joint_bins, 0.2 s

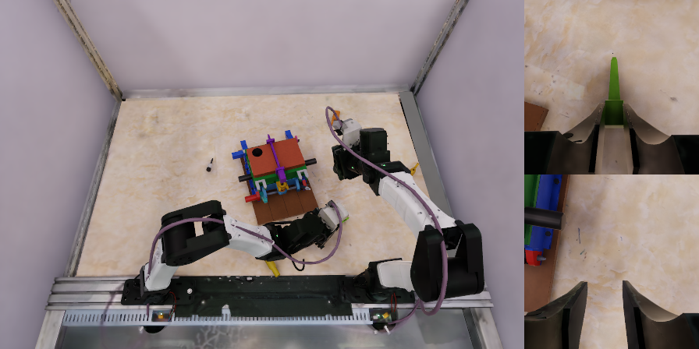R joints 8 74 47 -17 -11 -12, 340 -230 116, 67 30 -68, 41 -91 1, 33. L joints -76 119 60 35 -16 -7, 176 -201 44, 49 -78 -38, -85 -53 0, 17. Camera -159 -17 945, 49 3 -87, 0 -100 -3

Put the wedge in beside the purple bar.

128 128 128 128 128 128 99 128 128 128 129 128 128 0
